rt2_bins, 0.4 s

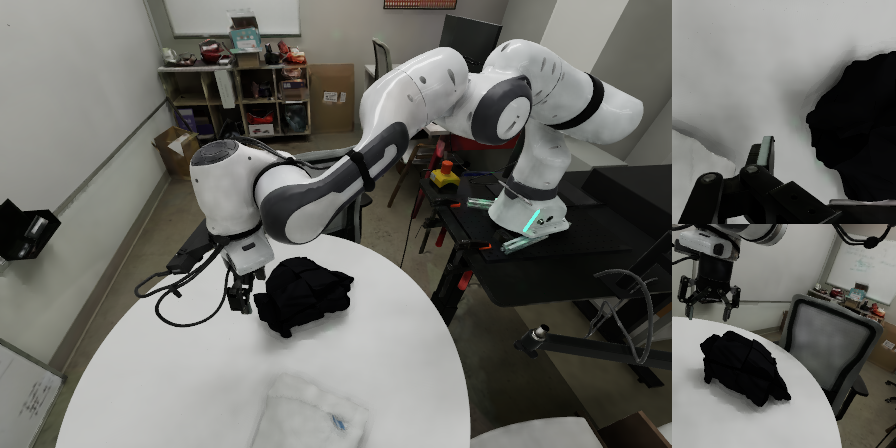R 764 220 172, 0 0 -100, -25 -97 0, 86. Camera 641 609 694, -10 -76 -65, -99 12 1

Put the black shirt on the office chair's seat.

0 136 93 111 138 117 129 69
